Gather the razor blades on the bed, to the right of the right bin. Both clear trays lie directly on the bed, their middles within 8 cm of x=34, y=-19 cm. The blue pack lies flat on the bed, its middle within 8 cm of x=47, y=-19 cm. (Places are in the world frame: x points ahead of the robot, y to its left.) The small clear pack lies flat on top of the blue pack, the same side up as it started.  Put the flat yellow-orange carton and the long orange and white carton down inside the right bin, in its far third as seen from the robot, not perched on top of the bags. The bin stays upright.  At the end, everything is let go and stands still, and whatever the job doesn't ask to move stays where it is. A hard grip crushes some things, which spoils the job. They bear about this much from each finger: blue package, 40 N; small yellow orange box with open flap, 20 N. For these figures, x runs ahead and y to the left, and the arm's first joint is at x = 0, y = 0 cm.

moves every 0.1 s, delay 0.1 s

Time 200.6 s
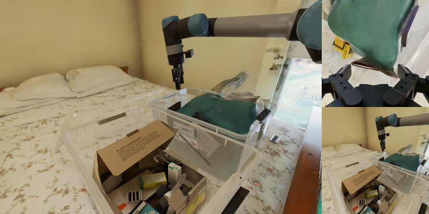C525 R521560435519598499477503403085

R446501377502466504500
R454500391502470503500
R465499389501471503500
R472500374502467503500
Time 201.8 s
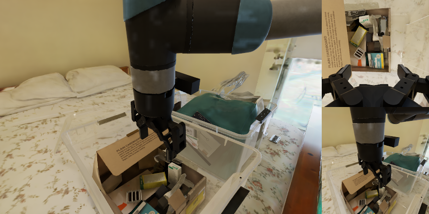C525 R498561324500599515570511430085

hold
hold
hold
R496513500
R488549500
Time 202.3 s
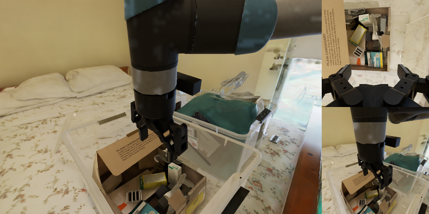C525 R498561323499599515571511430085

R482592500
R484620500500500498500
R492617500
R499586500
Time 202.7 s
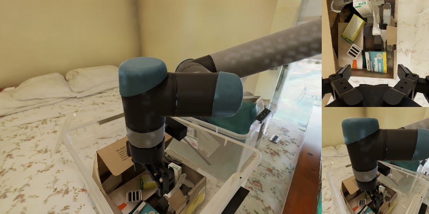C525 R493592324500599515571511430085

R501543500
R501514500
R501504500
R501504500
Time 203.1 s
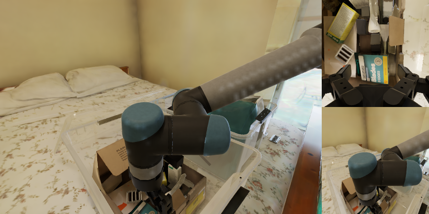C525 R493607324500599515571510430085

R500504500
R500504500
R500502500
hold
hold
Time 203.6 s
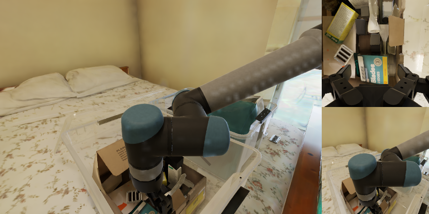C525 R493608324501599515571510430085

R498504502
R496507504501500501500
R494509505502500502500
R493509506502500502500
R494510506502500501500
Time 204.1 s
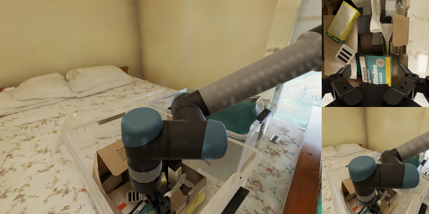C525 R491610325499599516571512431085

R494510505502500501500
R495509503
R497508502499500500500
R498508501498500499500
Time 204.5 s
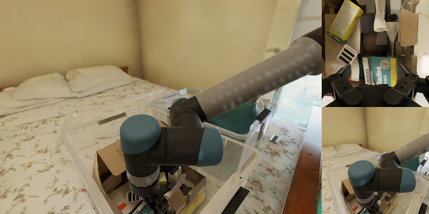C525 R490613326498598518571514431085

R498507501497500498500
R498508500
R498508500498500498500
R499507500496500496500
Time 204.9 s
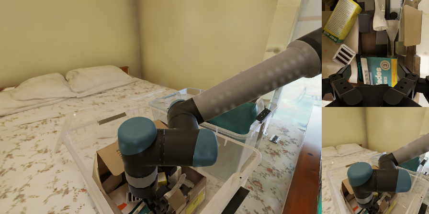C525 R489617326500599515571510431085

R500506499493500494500
R501505499491500493500
R501505499491500492500
R500505499492500492500
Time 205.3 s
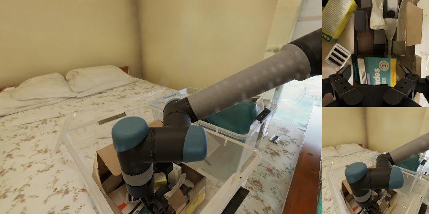C525 R490619326508599507572499430085

R500505499492500492500
R500505499494500495500
R500505500496500497500
R500505499
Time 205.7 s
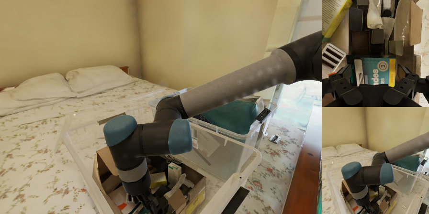C525 R490621325517599498571487431085

R500505499499501499500
R500505499
R501505500
R500505500
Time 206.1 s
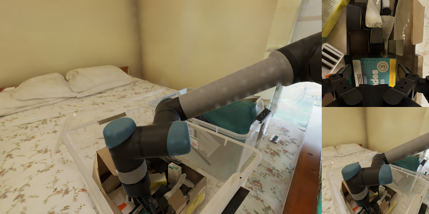C525 R490622325518598497570485431085

R501506500
R500504500499500500485
R500502500499500500485
R500501500500500500485
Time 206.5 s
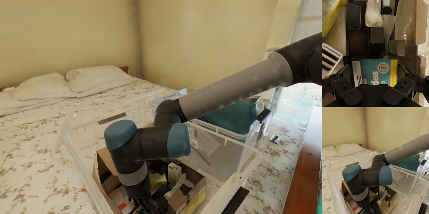C525 R490624325517598496571485431078

R501499500
R501499501
hold
R501498500
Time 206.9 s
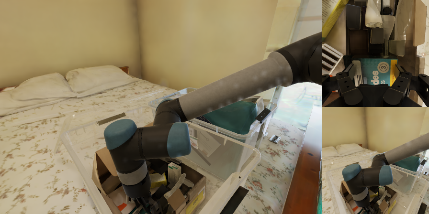C525 R490623325518598496571485431070

R500498500
R500498500
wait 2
R500495500501499501500
R500492501
R501490501502499502500
R501491501502499503500
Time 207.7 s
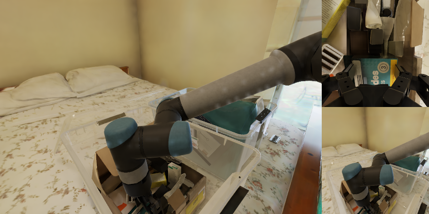C525 R490622325517599497571486431070

R500488501505499505500
R500487501507499507500
R500485501508500508500
R501486501508500508500
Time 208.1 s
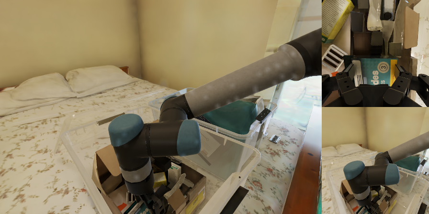C525 R491619326512599503572493431070

R502477500507500507500
R504469500507500506500
R509458496504500504500
R512454492
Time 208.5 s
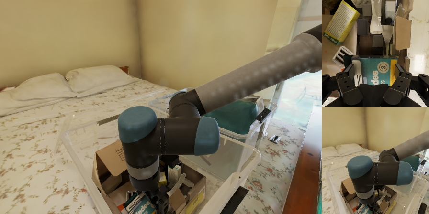C525 R492609326503599513572507431070

R513446493
R511442497
R509439500
R509438500
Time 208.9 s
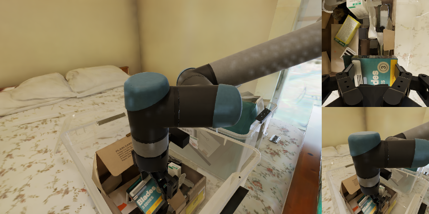C525 R497591324502599514572508431070

R509438501
R509437501
R508438501
R508438501
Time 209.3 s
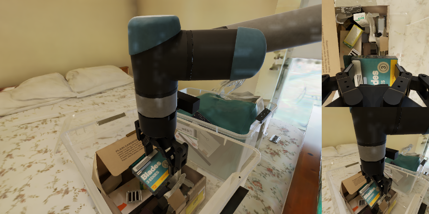C525 R500572324502599514572508431070

R505460501
R501481501
R499497501
R499498501
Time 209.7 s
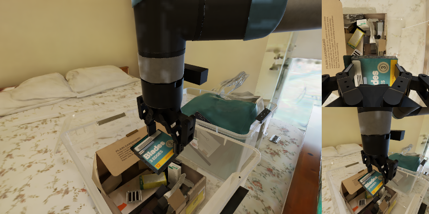C525 R502556324502599514572508431070

hold
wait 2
R500499505
R501498520499500499500
R505497541
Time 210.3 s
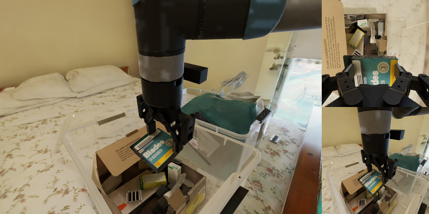C525 R502556326502599513572508431070

R510497564498501498500
R517497582498501499500
R525497598497501498500
R537497609496500498500
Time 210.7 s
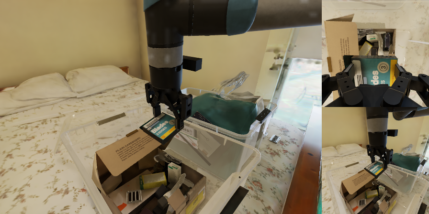C525 R506555350504599511572505430070

R548497617495501498500
R562497620495501499500
R574498619495501500500
R587499614495501501500
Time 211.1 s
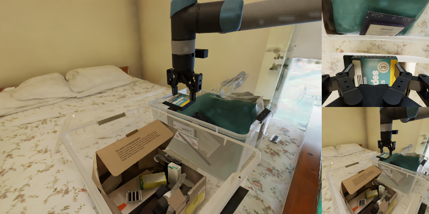C525 R525554393506600505571500430070

R597501607495501501500
R606503596496501502500
R611504583496501502500
R615505569496501503500
